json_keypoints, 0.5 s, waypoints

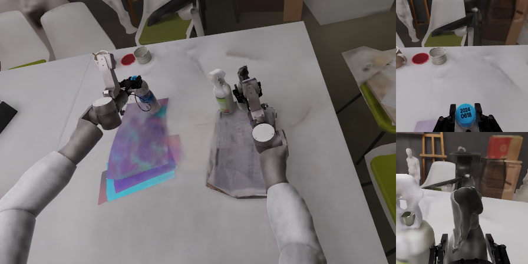R 751 -214 137, 98 17 -12, 18 -98 4, 61. L 786 197 219, 91 -3 -41, -4 -100 0, 29. Camera 127 -216 853, 51 21 -83, 2 -97 -23
{"right": {"points": [633.2, -234.4, 151.3, 743.3, -173.9, 135.4, 757.8, -253.2, 138.9]}, "left": {"points": [676.9, 201.1, 268.1, 785.3, 172.5, 218.9, 787.2, 221.4, 218.8]}}

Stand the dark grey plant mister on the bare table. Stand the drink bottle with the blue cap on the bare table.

{"right": {"points": [491.6, -297.3, 158.7, 607.9, -263.6, 146.8, 612.5, -303.4, 147.4]}, "left": {"points": [526.6, 329.0, 278.4, 635.0, 310.8, 229.3, 636.5, 330.7, 229.3]}}
